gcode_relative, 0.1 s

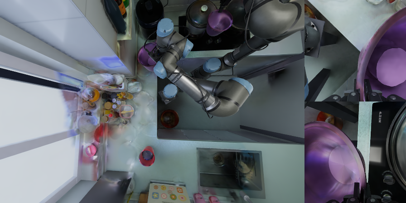R 308 -413 331, -34 28 -90, 78 -45 -43, 8. L 235 168 302, 5 8 -100, 97 23 7, 10. Camera -84 366 1000, 11 4 -99, -52 -85 -9

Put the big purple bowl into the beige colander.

T1 G91 G1 X0.0 Y0.0 Z0.0 A0.0 B0.0 C0.0 S0.0
T2 G91 G1 X13.3 Y-15.4 Z-1.9 A-0.5 B-1.4 C-6.4 S0.1
